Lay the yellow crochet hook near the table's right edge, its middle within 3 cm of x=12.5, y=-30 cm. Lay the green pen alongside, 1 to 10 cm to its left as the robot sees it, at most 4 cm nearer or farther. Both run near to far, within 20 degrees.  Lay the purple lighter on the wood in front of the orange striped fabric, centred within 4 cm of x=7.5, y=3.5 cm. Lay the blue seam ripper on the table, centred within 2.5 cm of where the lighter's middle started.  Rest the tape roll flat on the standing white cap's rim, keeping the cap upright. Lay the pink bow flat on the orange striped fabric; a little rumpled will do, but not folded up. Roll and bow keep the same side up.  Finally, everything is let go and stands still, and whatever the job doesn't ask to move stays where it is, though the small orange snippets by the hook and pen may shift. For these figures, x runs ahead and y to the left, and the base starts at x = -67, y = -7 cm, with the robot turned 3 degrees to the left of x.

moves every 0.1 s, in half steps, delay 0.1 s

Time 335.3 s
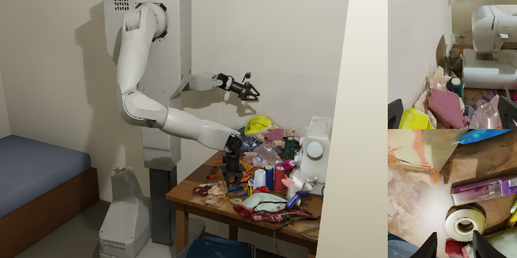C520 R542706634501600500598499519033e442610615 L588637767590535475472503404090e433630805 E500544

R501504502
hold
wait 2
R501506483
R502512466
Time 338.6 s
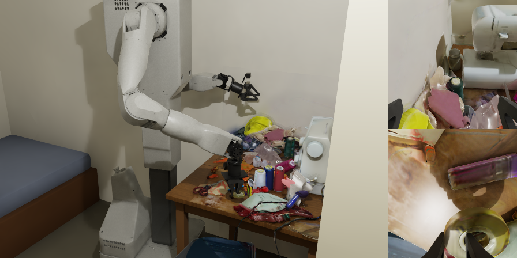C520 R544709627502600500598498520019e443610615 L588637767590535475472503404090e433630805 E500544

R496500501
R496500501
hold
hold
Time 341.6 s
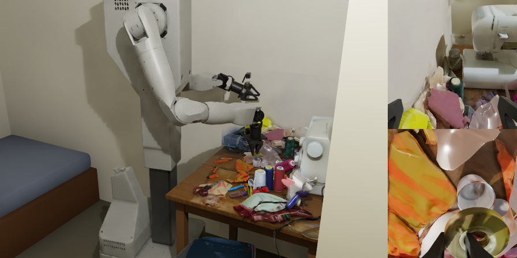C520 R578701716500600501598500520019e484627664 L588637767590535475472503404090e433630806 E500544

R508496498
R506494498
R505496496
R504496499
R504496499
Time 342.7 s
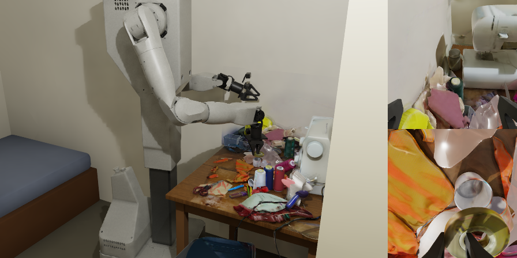C520 R579700716501600501598499520019e484627665 L588637767590535475472503404090e433630806 E500544

R490514535
R491508532
R493512519
R497516509
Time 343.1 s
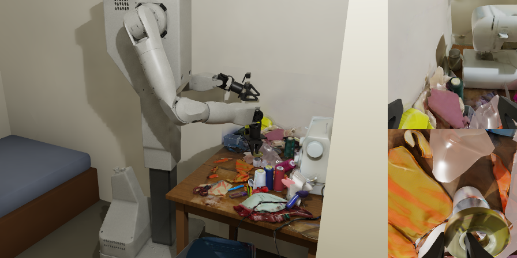C520 R578702721501600501598498520019e484628667 L588637767590535475472503404090e433630806 E500544

R495518506
R495516506
R495510510
R496510508
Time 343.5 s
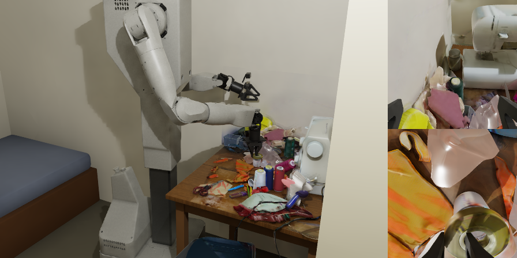C520 R578706721501600500598499519019e484628669 L588637767590535475472503404090e433630806 E500544

R497512505
R497508503501500502514
R495504504501500502514
R497500505501500502512
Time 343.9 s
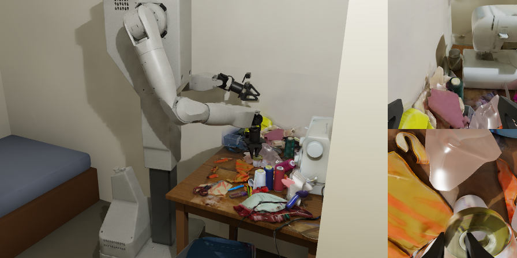C520 R578707721501600500598499519029e484628670 L588637767590535475472503404090e433630806 E500544

R497500505
R497500503
R497498503
hold
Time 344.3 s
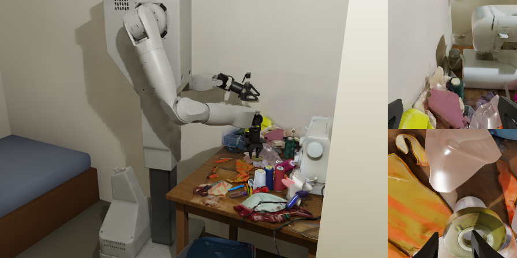C520 R578707722501600500598499519031e484628670 L588637767590535475472503404090e433630806 E500544

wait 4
R498480501
R500464500
R504454480499490498500
R507456454499482498500
R512474402499464498500
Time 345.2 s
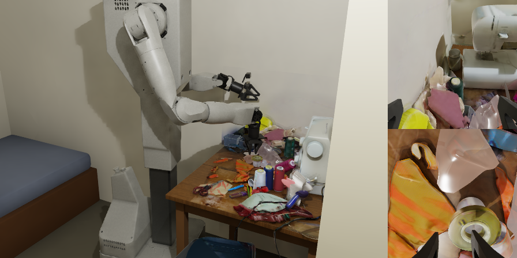C520 R576702723500600502597500524031e484627667 L588637767590535475472503404090e433630806 E500544

R514490370497452499500
R514512362496462499500
R512524371496476499500
R507534408497488499500
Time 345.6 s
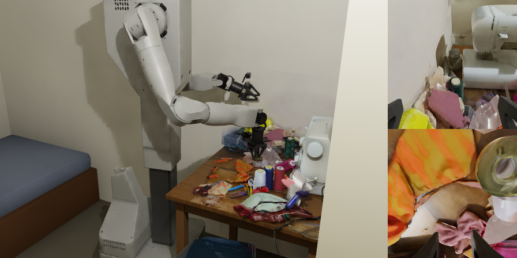C520 R579702697500600501585499552031e484623652 L588637767590535475472503404090e433630806 E500544

R501538437
R499534469
R498528486
R499514496
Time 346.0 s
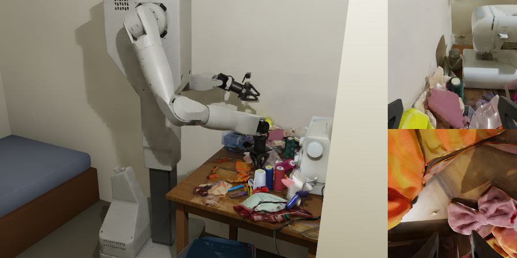C520 R579708689501600500585499553031e483622648 L588637767590535475472503404090e433630806 E500544

R501504502
hold
hold
hold
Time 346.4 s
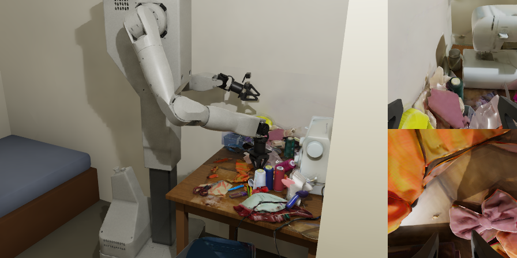C520 R579709690500600500585500553031e483622649 L588637767590535475472503404090e433630806 E500544

hold
R499516503500506500500
R496536508502512499500
R494536508502510499500
R492526507
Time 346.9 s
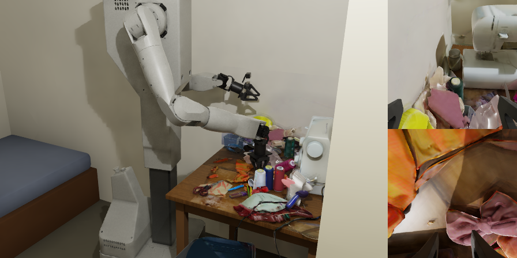C520 R580713690501600501587498550031e483623651 L588637767590535475472503404090e433630806 E500544

R496512501498500501469
R499502498498500501469
R501496497500502500483
R503496497500502500492
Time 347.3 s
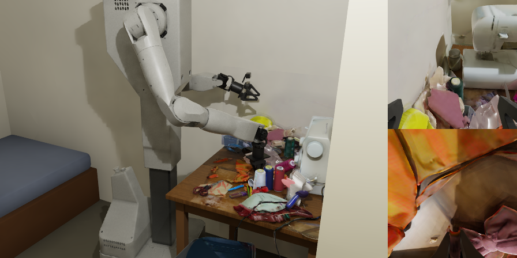C520 R578716691501600501587499550009e483624653 L588637767590535475472503404090e433630806 E500544

R503498497500500500492
R501498497500500500492
R490480507
R476462518
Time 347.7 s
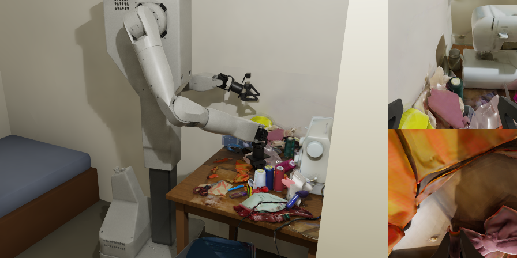C520 R578716691500600501587499550009e482624652 L588637767590535475472503404090e433630806 E500544

R477460520508500485492
R478472511515500472492
R472480496518500469492
R466484492516502472492
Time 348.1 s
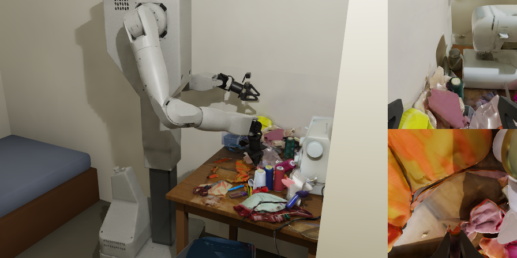C520 R576707697518598511585479549009e472625645 L588637767590535475472503404090e433630806 E500544

R472478496518502469492
R476472503519500467492
R479484500511500482492
R482500495
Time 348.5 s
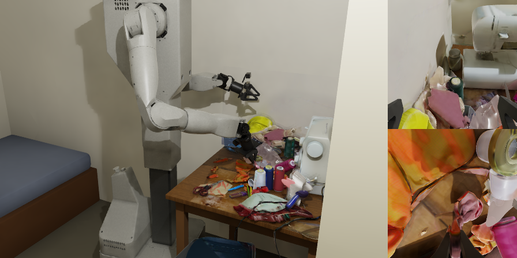C520 R573702697536591521579458545009e460625639 L588637767590535475472503404090e433630806 E500544

R494502495
R502496499
R504496499
hold
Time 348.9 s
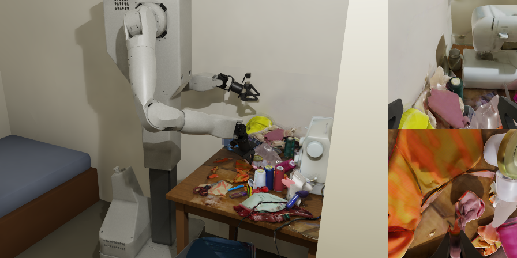C520 R571703696536591521579458545009e458625637 L588637767590535475472503404090e433630806 E500544

hold
hold
hold
R485498519505508488492
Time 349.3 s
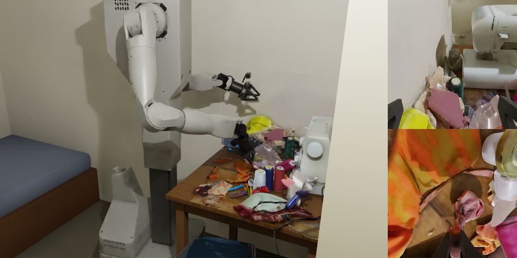C520 R572703696536591521579458545009e456625638 L588637767590535475472503404090e433630806 E500544

R472496538509518476492
R447506552511522476492
R428518560512520479492
R436520549511518480492
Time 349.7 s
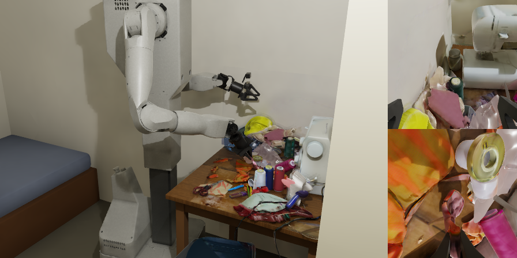C520 R568700704557580521574440529009e447628641 L588637767590535475472503404090e433630806 E500544

R443522539509518482492
R447538518505510490492
R449552503
R464546492
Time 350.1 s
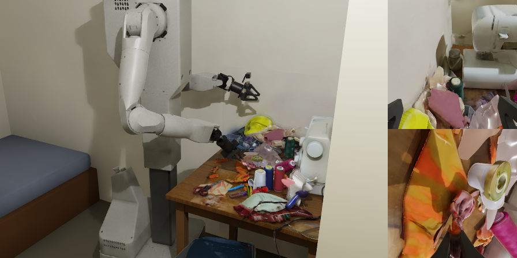C520 R559706710566573519570431520009e435630646 L588637767590535475472503404090e433630806 E500544

R476538489
R486518496501498502522
R493506498501498502522
R496502499500500500518
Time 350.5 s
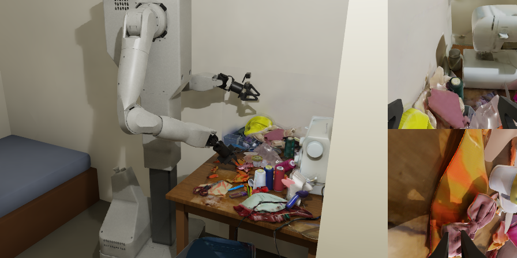C520 R556711708565574519571432520019e434630646 L588637767590535475472503404090e433630806 E500544

R497502499
R497502499
R495502497
R497500497
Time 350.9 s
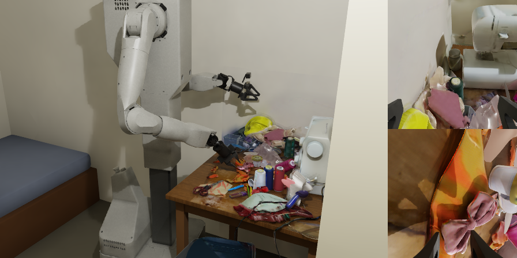C520 R557711708565573519570432520029e433630646 L588637767590535475472503404090e433630806 E500544

R482482495
R469464493
R467444489
R474436489
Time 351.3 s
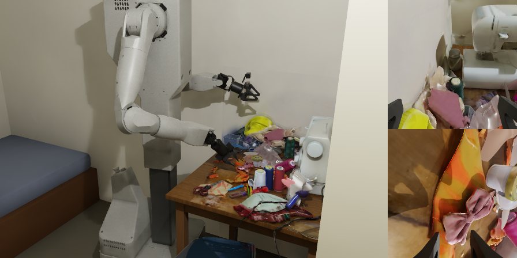C520 R552706707564574519571433520029e430628643 L588637767590535475472503404090e433630806 E500544

R487456491
R497482497
R499498496
hold
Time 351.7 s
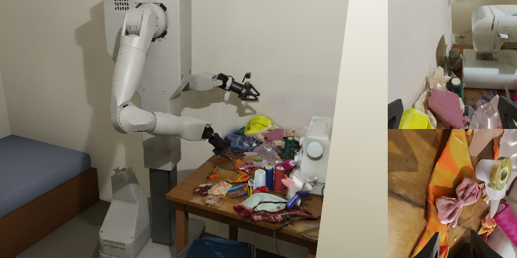C520 R551700706565573519571432520029e427626640 L588637767590535475472503404090e433630806 E500544

hold
hold
R499500477506512506519
R497502455512524511519
R494504426520538517511
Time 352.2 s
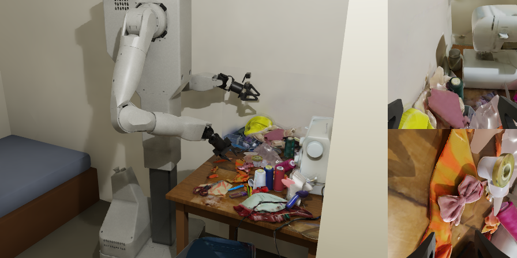C520 R551700702564575517574434511046e426626640 L588637767590535475472503404090e433630806 E500544

R489508416524544522500
R483512411524546524500
R484510413524546522500
R484510415525546521500
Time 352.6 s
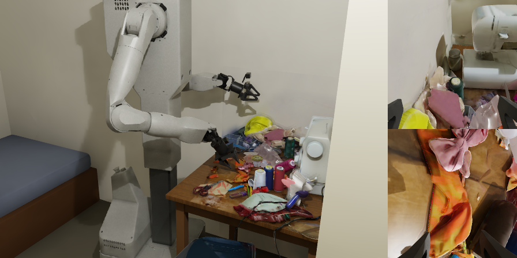C520 R550702682556582511581447475047e421626641 L588637767590535475472503404090e433630806 E500544

R485510417525546521500
R487512418525546521500
R485514419526546523500
R487512418526546523500
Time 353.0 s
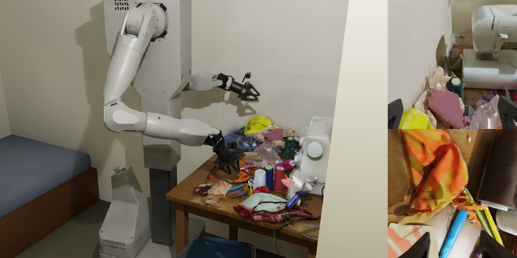C520 R548703663546588509573468440047e419627643 L588637767590535475472503404090e433630805 E500544

R489510418525546521500
R492508421525546520500
R491510423523544520500
R493512444520534517500
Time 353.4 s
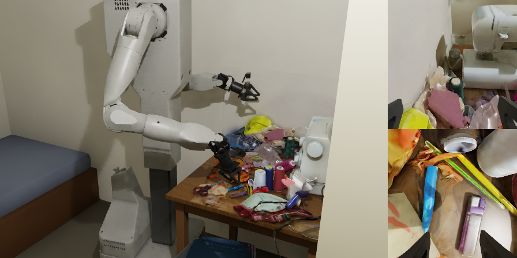C520 R546705647537592511555488418047e420628646 L588637767590535475472503404090e433630805 E500544

R500510458516526512500
R507512481508514506500
R512518498e518512524
R508514506e513508521
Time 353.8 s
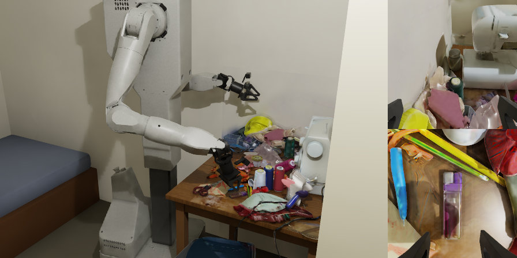C520 R545709638532594513542498409047e424629648 L588637767590535475472503404090e433630805 E500544

R505504511
R504498505
R502496499
R503496497
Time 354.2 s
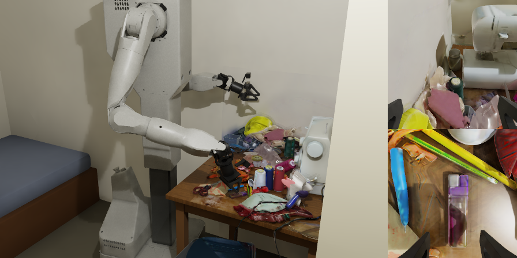C520 R546710640532594514542500409047e426631650 L588637767590535475472503404090e433630805 E500544

R504496499
R502496499
R502496499
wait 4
R508520500
R515540500502498499500
R512532498
R510520512
R510514512
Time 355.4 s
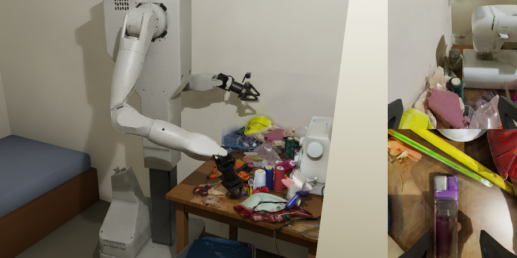C520 R548715639532594515543500410047e429631650 L588637767590535475472503404090e433630805 E500544

R505510509500500500460
R502504506500500500460
R499500504500500500467
R499500504500500500483
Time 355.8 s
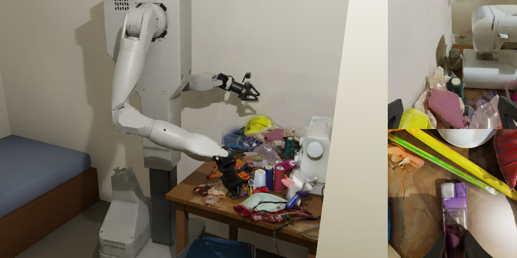C520 R549717639532594515543500410018e430632651 L588637767590535475472503404090e433630805 E500544

R499500504500500500483
R499502504500500500483
R499488503
R499474503
R488458495
R477450488e467490494
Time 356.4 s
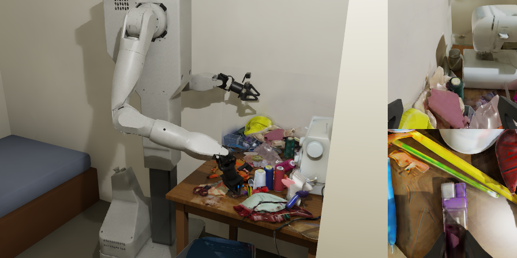C520 R549713641533593516543500410018e428631651 L588637767590535475472503404090e433630805 E500544

R478468484e474492498
R487492491
R494502506
R497500505
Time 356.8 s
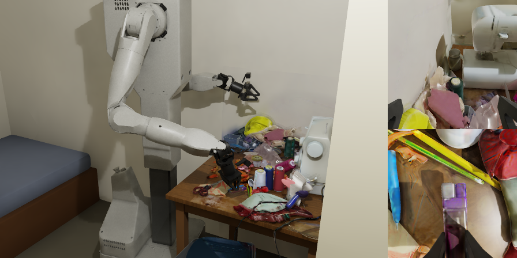C520 R547708638533593514543499410018e425631650 L588637767590535475472503404090e433630805 E500544

hold
hold
R497488518500494500490
R496476535500488500490
R491480578500468500490
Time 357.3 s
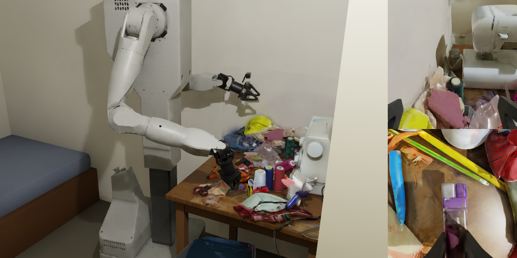C520 R546707642532593517546500411018e425630649 L588637767590535475472503404090e433630805 E500544

R489490606498450501490
R489496619498444501490
R494492615497446499490
R501486611497446497490
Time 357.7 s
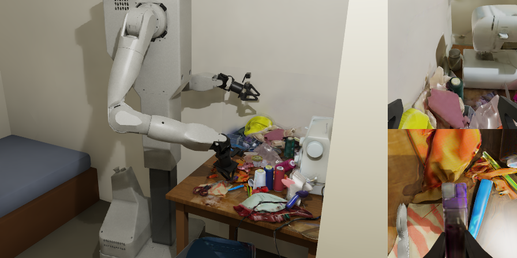C520 R542708669522594527575502434018e426629646 L588637767590535475472503404090e433630805 E500544

R501486611497446497490
R501490611499448496490e542504502
R501494613499450498490
R505508599499472498490
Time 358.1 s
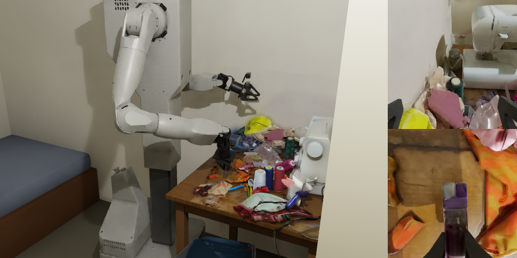C520 R539708691511594532594500467018e432630645 L588637767590535475472503404090e433630806 E500544

R509518589501492497490
R507530550
R497542524
R495536504
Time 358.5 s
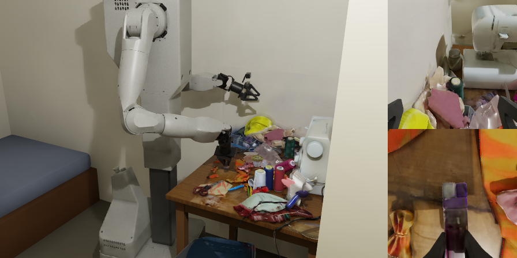C520 R541712706511593534596500471018e436632651 L588637767590535475472503404090e433630806 E500544

R499526496
R501512497
R501506497
R502502499499500498520
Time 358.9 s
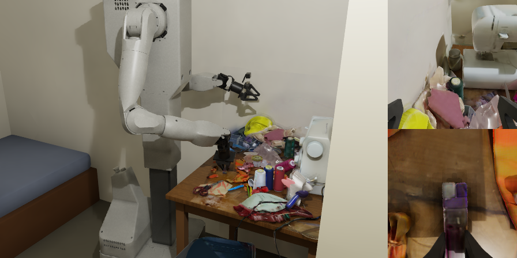C520 R540716704510594533596500470017e436633653 L588637767590535475472503404090e433630806 E500544

R502500499499500498520
R502500499499500498517
hold
hold
